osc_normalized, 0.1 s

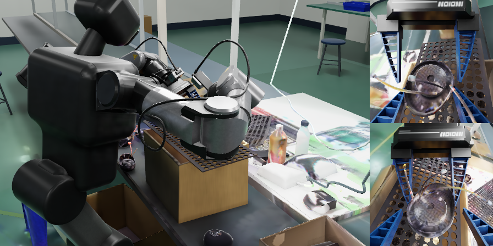R 325 -167 333, 29 78 -55, 94 -13 31, 88. L 330 -135 329, 2 -89 -45, -94 13 -30, 65. Camera -689 -1035 844, 68 63 -38, 68 -73 0

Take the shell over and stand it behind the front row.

[-0.010, -0.036, 0.023, 0.000, 0.000, 0.000, -1.00, 0.000, 0.000, 0.000, 0.000, 0.000, 0.000, 0.51]
